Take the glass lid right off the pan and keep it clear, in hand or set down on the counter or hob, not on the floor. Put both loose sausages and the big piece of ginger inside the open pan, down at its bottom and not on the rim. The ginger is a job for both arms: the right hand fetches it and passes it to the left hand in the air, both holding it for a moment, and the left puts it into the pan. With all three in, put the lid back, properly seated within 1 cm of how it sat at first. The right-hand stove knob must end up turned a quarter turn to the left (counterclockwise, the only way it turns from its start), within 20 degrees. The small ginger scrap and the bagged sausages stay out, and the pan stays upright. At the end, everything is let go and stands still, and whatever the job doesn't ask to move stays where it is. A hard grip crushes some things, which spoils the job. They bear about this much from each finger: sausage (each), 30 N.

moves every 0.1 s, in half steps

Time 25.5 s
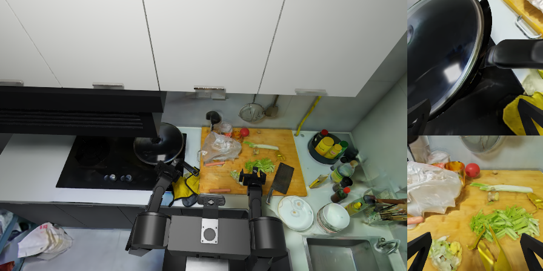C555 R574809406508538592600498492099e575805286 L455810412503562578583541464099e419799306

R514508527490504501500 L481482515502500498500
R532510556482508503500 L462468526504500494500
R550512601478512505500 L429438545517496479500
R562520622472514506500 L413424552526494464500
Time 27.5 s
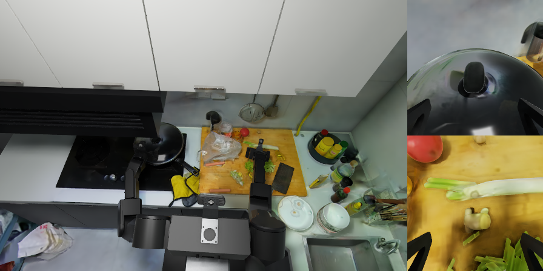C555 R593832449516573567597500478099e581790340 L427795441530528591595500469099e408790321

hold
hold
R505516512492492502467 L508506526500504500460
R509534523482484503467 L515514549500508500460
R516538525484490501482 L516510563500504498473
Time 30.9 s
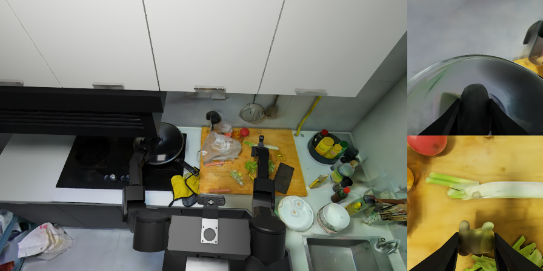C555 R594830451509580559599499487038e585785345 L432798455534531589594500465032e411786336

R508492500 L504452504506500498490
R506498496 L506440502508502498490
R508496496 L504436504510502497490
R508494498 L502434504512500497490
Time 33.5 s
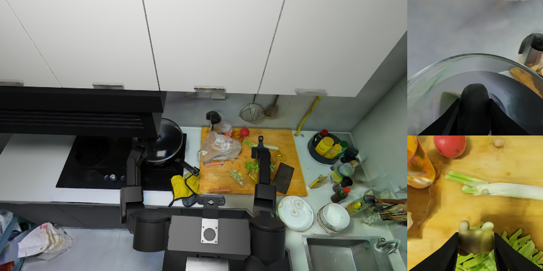C555 R589820444502577564600497501038e587790336 L430787452535527590593500464032e409786333

R441410448529444478490 L471522448
R431418450533438478490 L471518448
R429430448533438476490 L470516440
R429438450533438478490 L466516436
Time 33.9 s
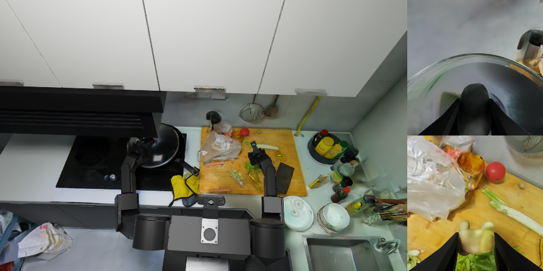C555 R576806434480561576589478541038e598792323 L425788443535527590593500464032e405787324

R427446450533438482490 L455514429
R427454450533440482490 L449508425
R425462451535442484490 L435494422
R421464451537440486490 L427482420498496502490
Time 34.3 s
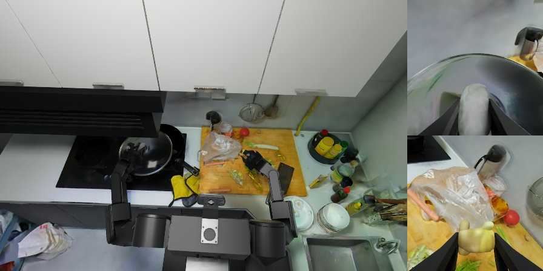C555 R560795424450543575561455566038e608787317 L414785429535527590593499464032e399785310

R419468451537442488490 L407478420498486502490
R417468453539444490490 L395480416496478500490
R407468454540442496490 L384494413496468500490
R403466456542442497490 L380502411496462500490
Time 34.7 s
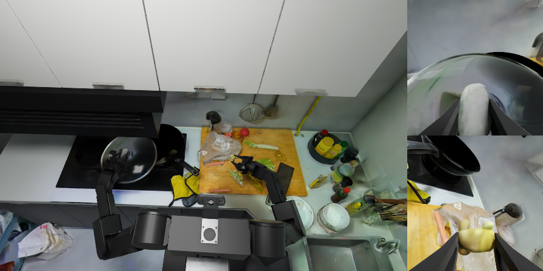C555 R543789413422524558530433568038e613783318 L393778414518526595598499481032e395783295

R400460466544448501490 L378512411496458498490
R392460469542448505490 L378522415498456496490
R386472475537456508490 L379536419498454496490
R383478487529464510490 L375548420496454498490
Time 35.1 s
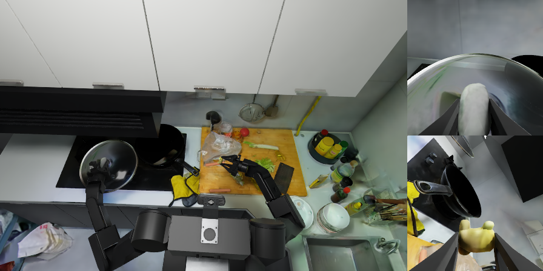C555 R524782406406507533512415552038e612781326 L368778400489524597599497512032e398784283

R398488500515478509490 L371558426494456496490
R425500515504492502490 L365570430494456494490
R461502516 L368588436494458494490
R481500513 L370602438492460495490
